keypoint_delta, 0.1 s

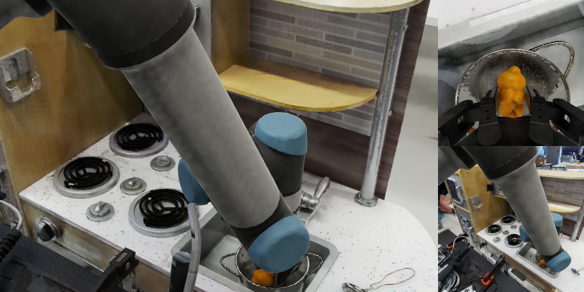R 91 717 673, -1 100 0, -65 -1 76, 36. Camera 693, 0 56 83, 100 0 0

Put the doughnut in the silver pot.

R500504501509500490492500509
